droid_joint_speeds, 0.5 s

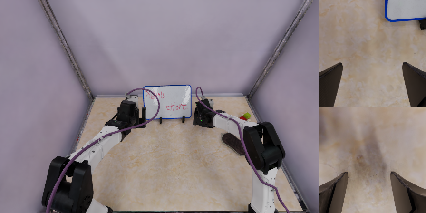R joints 20 122 87 -20 22 26, 493 -182 36, 61 -17 -77, -24 -97 3, 61. L joints -16 92 66 -13 -10 -8, 434 212 147, 77 -4 -63, -5 -100 0, 87. Camera -46 72 813, 66 1 -75, 0 -100 -1

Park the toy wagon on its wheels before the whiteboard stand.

[-0.21, 0.02, 0.12, -0.20, 0.02, 0.13, 0.29, 0.28, -0.37, -0.18, -0.19, 0.28, 0.23, 0.00]
